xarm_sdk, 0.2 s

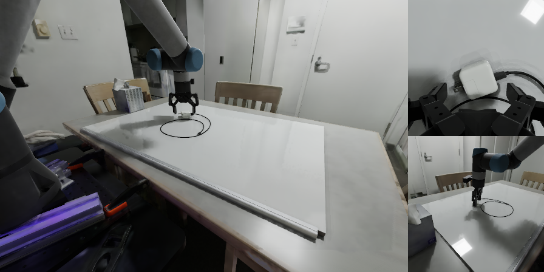R 622 122 32, 1 0 -100, 52 -86 1, 85. Camera 38 -443 296, 72 54 -44, 60 -80 -1
arm.set_servo_cartesian([622.3, 122.2, 32.0, 179.5, -0.4, 31.2])
arm.set_gripper_position(850)

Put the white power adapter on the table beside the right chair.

arm.set_servo_cartesian([620.3, 123.7, 29.2, 179.9, -0.2, 31.2])
arm.set_gripper_position(450)
